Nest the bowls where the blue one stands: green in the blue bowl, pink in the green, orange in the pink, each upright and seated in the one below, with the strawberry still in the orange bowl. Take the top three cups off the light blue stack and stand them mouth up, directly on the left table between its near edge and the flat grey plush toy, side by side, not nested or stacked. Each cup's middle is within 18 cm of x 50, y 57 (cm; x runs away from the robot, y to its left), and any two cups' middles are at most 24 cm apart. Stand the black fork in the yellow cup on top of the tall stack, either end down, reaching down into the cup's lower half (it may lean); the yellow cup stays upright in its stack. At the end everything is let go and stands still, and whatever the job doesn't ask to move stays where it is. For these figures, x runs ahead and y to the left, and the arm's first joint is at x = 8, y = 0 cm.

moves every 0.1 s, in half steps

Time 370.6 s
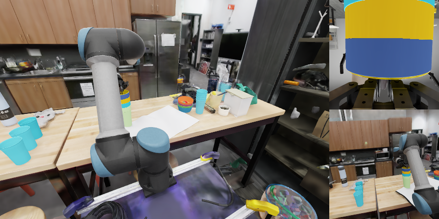C529 R439568429542511410591500542010

hold
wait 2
R500498500502500499531
R500496500502500499531
R500496500502500499531
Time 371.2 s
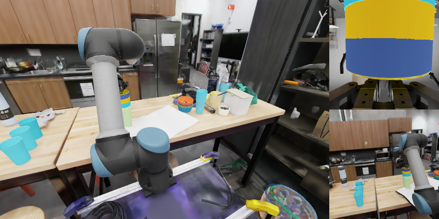C529 R439568429542510410591500542011

R500496500500500500531
R500496500500500500528
R500496500500500500513
R498490507
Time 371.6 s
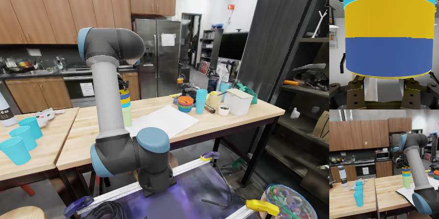C529 R439568429542510410591500542040

R494486512
R488476524500500500507
R484468535500500500507
R477456551500500500540
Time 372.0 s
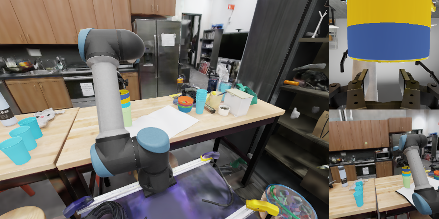C529 R438565431542511410591500542042

R469444565500500500540
R467442571500500500540
R465444573500500500537
R471454563500500500531
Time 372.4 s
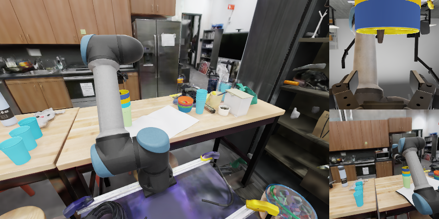C529 R435557439542511410591500542075

R473462554499500498517
R483476536
R488488524
R493496513
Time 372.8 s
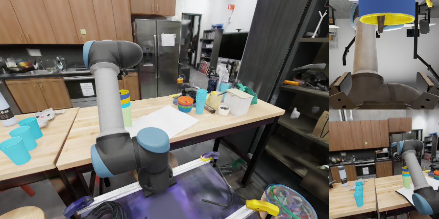C529 R432553444542511410591499542085

R496502508
R498504504
R498506504
R500506503
